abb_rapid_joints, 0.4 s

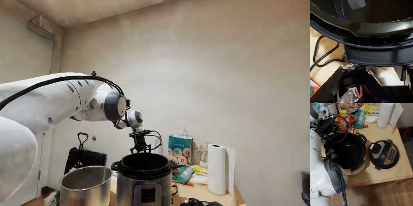R joints 13 61 -2 -48 -16 90 -14, 703 64 172, -26 -37 -89, -52 83 -20, 49. Camera -31 -299 487, 92 38 8, 37 -93 4
MoveAbsJ [13.0,61.3,-1.9,-48.3,-16.3,90.4,-14.4], vmax, fine, tool0;
g_MoveTo 48.8;

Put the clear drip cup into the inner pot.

MoveAbsJ [10.9,45.0,0.4,-67.2,-14.1,108.9,-14.3], vmax, fine, tool0;
g_MoveTo 10.3;
